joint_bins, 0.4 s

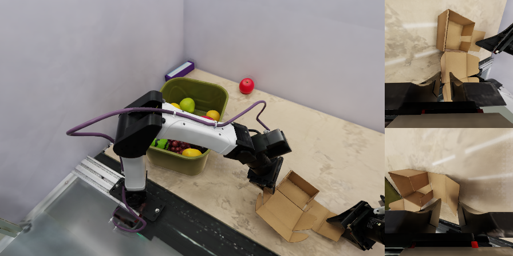R joints -18 80 36 -28 -28 7, 243 -299 41, 40 35 -85, -26 -84 -47, 42. L joints -55 99 70 -26 2 -55, 215 -69 116, 29 -50 -82, -10 -87 49, 19. Camera -133 13 741, 55 31 -78, 50 -87 1

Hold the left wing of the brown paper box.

128 129 129 128 127 127 86 128 128 128 128 128 128 18
